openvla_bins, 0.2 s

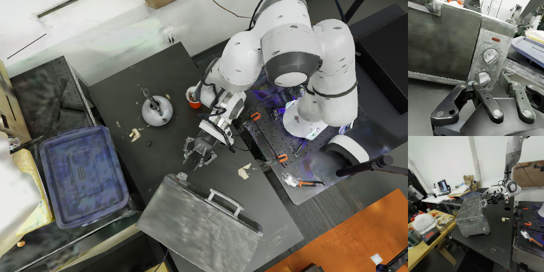R -55 113 1078, -55 84 2, -83 -55 -10, 46. Camera 1187, 0 -26 -97

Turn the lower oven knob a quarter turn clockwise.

129 129 134 143 104 130 149
